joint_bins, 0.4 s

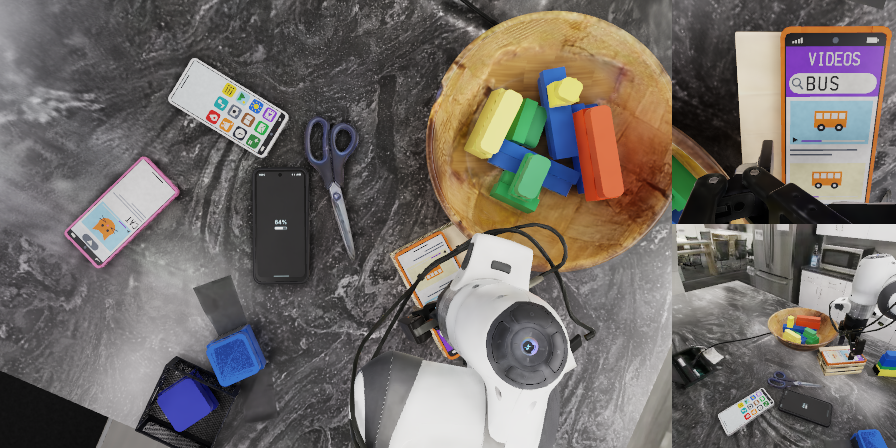R joints 9 -15 -5 -144 -1 130 -38, 434 27 93, -1 0 -100, -66 75 1, 88. Camera 499 204 972, -1 -1 -100, 25 -97 0

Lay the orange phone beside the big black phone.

128 132 128 126 128 134 128 254
